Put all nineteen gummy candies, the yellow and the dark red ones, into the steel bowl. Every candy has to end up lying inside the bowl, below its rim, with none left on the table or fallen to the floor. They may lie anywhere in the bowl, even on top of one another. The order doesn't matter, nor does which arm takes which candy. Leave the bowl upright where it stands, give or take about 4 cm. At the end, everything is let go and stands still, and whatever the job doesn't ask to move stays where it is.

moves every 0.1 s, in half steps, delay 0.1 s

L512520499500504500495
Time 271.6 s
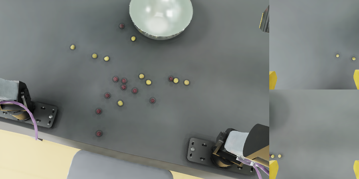C569 R591643340510589545597501477094 L419639386511588546598498480093

L522538499498506500495
L547578497498514500493
L564594501506518499493
L577612504514518497493
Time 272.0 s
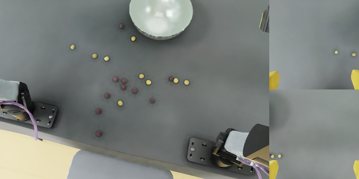C569 R591643340510589545597501477094 L425653383514592537596496472083

L581616513521516495493
L585620520525514494493
L586618524527514491493
L581614521523512492493
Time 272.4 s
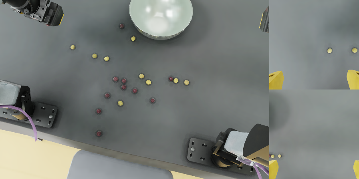C569 R591643340510589545597501477094 L439679379518593533591497459073

L577610518519510493493
L560594518511506495493
L545588516504502499493
L524566515499498502493
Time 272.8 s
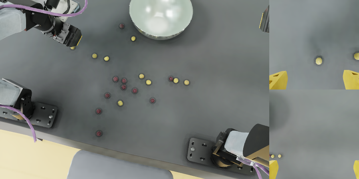C569 R591643340510589545597501477094 L448699377520593531587497452063

L513554511495496505493
L504538509495496503493
L499532502493496504493
L500518500497496503493
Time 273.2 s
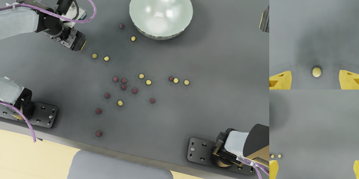C569 R591643340510589545597501477094 L449706377518595527587498452053

L500512500498496500493
L500506500500496500493
L500506500500496500493
L498506500498496500493
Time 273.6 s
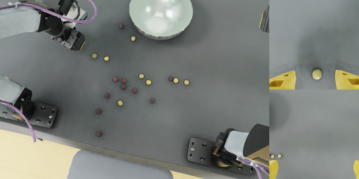C569 R591643340510589545597501477094 L449707377517595527588498452043

L498506499498498500493
L498506499499498502493
L500504500500498500493
L500502500500498500493
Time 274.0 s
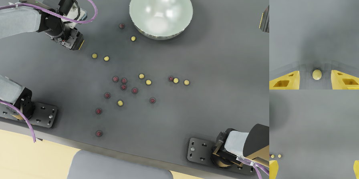C569 R591643340510589545597501477094 L449708377517595527588498453032

L500502500500500500493
L500500500500500500494
hold
hold
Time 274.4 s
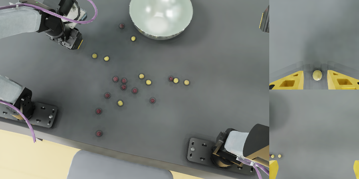C569 R591643340510589545597501477094 L449708377517595527588498453024

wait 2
L501510494497502503500
L501522487491504506500
L498530484489504507500
L494532483487502507500
L492528485489500507500
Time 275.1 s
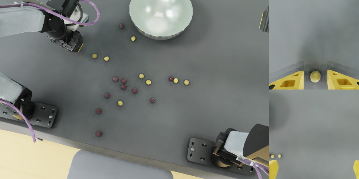C569 R591643340510589545597501477094 L449712375514597522588498452024

L493526487489500507500
L493526489489500507500
L492532485487500507500
R496504499500498500495 L492532485487500507495
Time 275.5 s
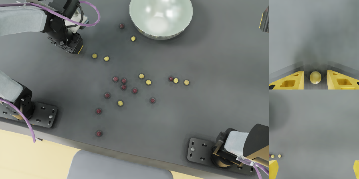C569 R591643340510589545597501477094 L448713375513597520588498452024

R490510500500496500495 L492530485487500507495
R478522501502492500493 L491528488489500507493
R466530502503488497493 L488526484487500507493
R450536504507480496493 L490514486493500506493
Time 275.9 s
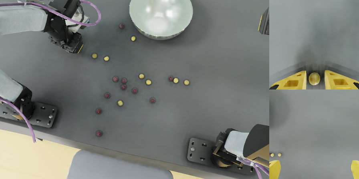C569 R588648340507591542598502480084 L449713375513597520588498452015

R500500500500500500493 L500500500500500500494
R500500500500500500493 L500500500500500500495
R507492502500502500493 L498500500500500500495
R493500496500498500493 L498500500500500500495
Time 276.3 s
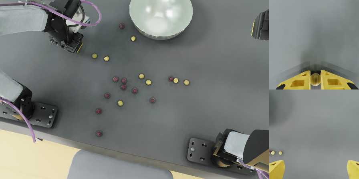C569 R587650340506591542598502483074 L450713375514597520587498452006

R495500495500498500493 L496500499500498500495
R495500495500498500493 L498502499498500500495
R495500495500498500493 L498500499498500500495
R495500495500498500493 L498500499498500500506
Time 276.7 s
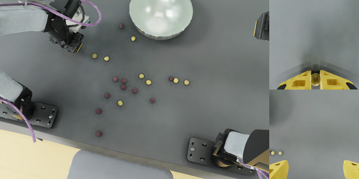C569 R587650340506591542598502483064 L450713375514597520587498452006

R495500495500498500493
R495500495500500500493
R497498495500500500493
R497496497500500500493
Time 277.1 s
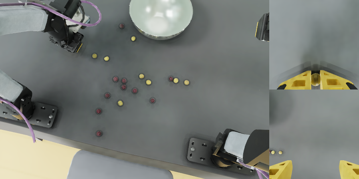C569 R586651340505591541599502483054 L450713375514597520587498452006

R499496496500500500493
R499496496500500500493
R499496496500500500493
R499496496500500500495
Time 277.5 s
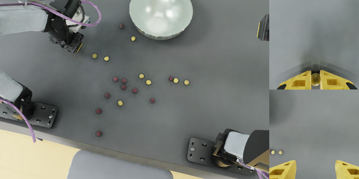C569 R586651340505591542599502483044 L450713375514597520587498452006

hold
hold
hold
R493504498500498500500 L500506500
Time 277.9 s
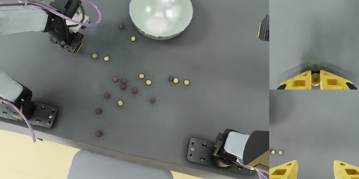C569 R586651340505591542599502483042 L450713375514597520587498452006

R489508499502496500500 L500510500497500503500
R476522502501490498495 L500506500
R464536505503486497495 L502500500500500500500
R454550513505480497493 L516476504509504496500
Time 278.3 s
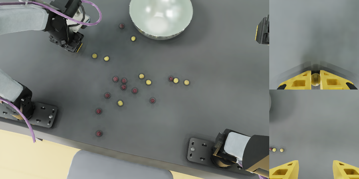C569 R582653338503591541599502488038 L450713375513597519587498452006

R450554523511478495493 L530452511518508489500
R443560528515474494493 L560422524525514484500
R438562534517472494493 L589392536532522480500
R432568535519470495494 L621376548532526478500
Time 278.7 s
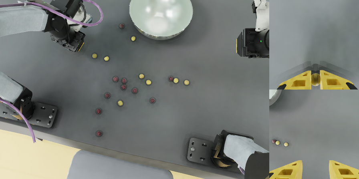C569 R572664337497592540600501505028 L455707377518595524584498447006

R429570538519470495500 L636372551530528478500
R427572537520470497500 L643384547522526482500
R425570537520470497500 L646406540516526488500
R424570535518472500500 L649438537507524494500
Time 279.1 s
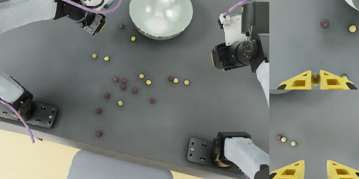C569 R559679337490591540597500525025 L479688385533589533575497434006

R426570533516474500500 L651454537505522495500
R429568530515476501500 L649486537500518500500
R434570526511480501500 L644512534499518502500
R442574523504484499500 L629546530494514508500
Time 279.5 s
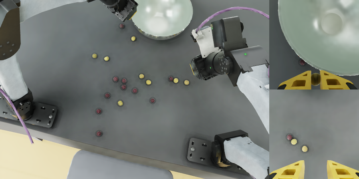C569 R548690336483590540591498542025 L505685393537588529567497425006

R451574518500486498500 L614570528492512510500
R465570515495492497500 L588584524491508513500
R478566510493496496500 L571588520493506512500
R489566505488500495500 L546572511494504510500
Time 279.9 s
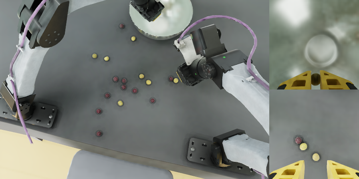C569 R542701336482593533586498550025 L521701398531592522563497422006

R498568500484502494500 L532554506496502507500
R502558500484504494500 L521526503
R503550497486504495500 L517508502
R504534499493504498500 L515498501
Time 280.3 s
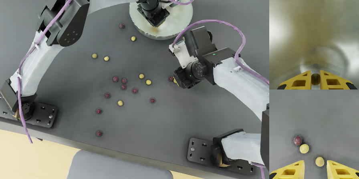C569 R542708335485596525586500551025 L523709399527594519563498422006

R502524501 L514496499
R502520501 L514494499
R502520501 L514496499
R502520501 L514496499
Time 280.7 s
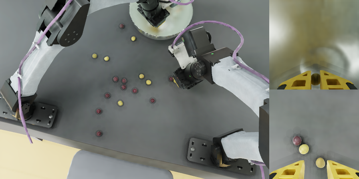C569 R542709335485596525586500551025 L523709399527594519563498422006

R502516501 L514496499
R502510501 L513496501
R501502504 L511496503
L508496506
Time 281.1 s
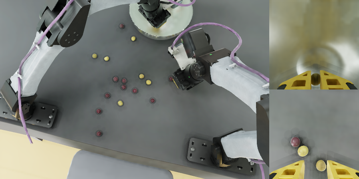C569 R542711335486596524587500550025 L525709398528594519562498421006

L503498505
L501500504
hold
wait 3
R510508498496504499500 L503490503501500498518
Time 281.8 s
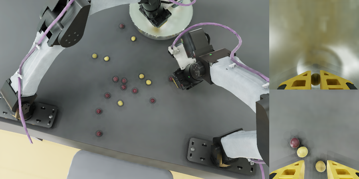C569 R542711335486596524587500550025 L525709398528594520562498422006

R520518497491508498500 L505482505501500496518
R519524493489508497500 L505482503501500496512
R516526490489506497500 L503482503
R509524487489502497500 L502486501
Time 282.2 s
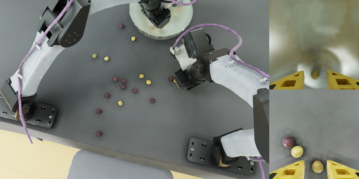C569 R544713334488597520588501547025 L525708399529594520562498422024

R509524487489502497500 L502488501
R507522488489502497500 L504472501503500495500
R508520490491502496500 L504458501504500493500
R508520490491502496495 L502430501509500487500
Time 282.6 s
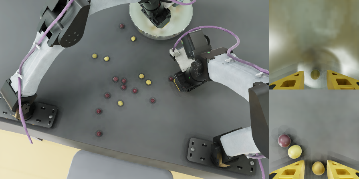C569 R545715333489598517588501547025 L525708399529594521562498422024

R507522488491502496495 L500402502512500483500
R507520488491502496493 L486374495515500478500
R509518487491500496493 L474356488517500475500
R506506490496500499493 L457358478517498477500
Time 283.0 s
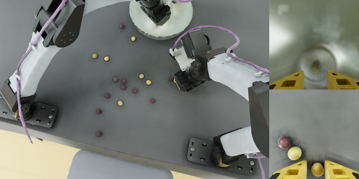C569 R544715334489598518588501547016 L524698398533591524562498421024

R506494492502500500494 L448370472517498477500
R499462511516500504495 L432394465514498480500
R493428529527502510495 L423410461512496483500
R479388559541502515495 L415428463511496485500
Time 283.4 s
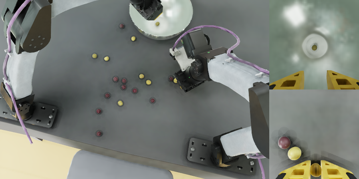C569 R544713335488597522588500547008 L514683391540587529562498422024

R471364581546504518495 L410440462511494485500
R462354606543506516495 L406466459509494487500
R458354615537508516506 L403486458506494490500
R458384622526508512500 L405510456503494495500
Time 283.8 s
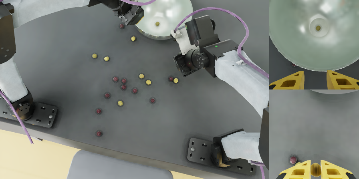C569 R539694351481588544590498544008 L499680383541586532564498423024

R456424624510510508500 L407526457501494498500
R458484624495510503500 L411540456500494500500
R458516624488510501500 L413548458498494500500
R461548617485510498500 L423552463497494503500
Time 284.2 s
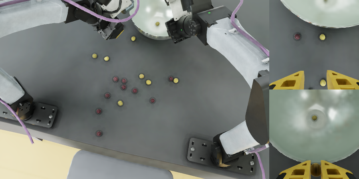C569 R531689372480586547592499540008 L484689375536589530567498426024

R463566610483510498500 L432554465495494503500
R472576594483510498500 L448552474493496506500
R479580581485510498500 L459550477493496506500
R485564555487508497500 L471546484492498508500
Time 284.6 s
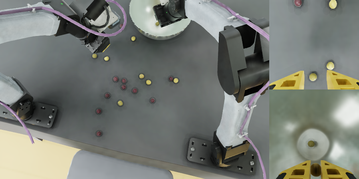C569 R525703389483590539593501536008 L475699370529592526569498428024

R491548539491506498500 L478550487490498511500
R497524519493504498500 L481550488488498511500
R499508513 L479544489490498511500
R498498509 L481528490493498506500
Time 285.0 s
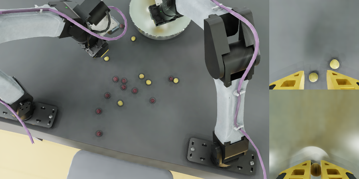C569 R524711393485592536594502534008 L473705369524595521569498428024

R499496506 L484516492
R499496504 L484512492
R499498504 L484510492
R499498504 L484512492
R499496504 L484512492
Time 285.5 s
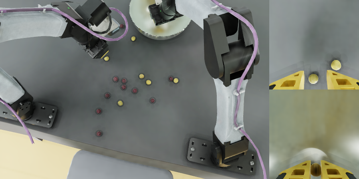C569 R524711393485592536594502534008 L473706369524595521569498428024

L485508491
L493502496
hold
L500494500
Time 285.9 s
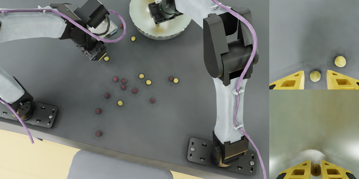C569 R524710394486592536594502534008 L471708368522596519570498429024

L500496500
L500496500
L500494500
L500494502
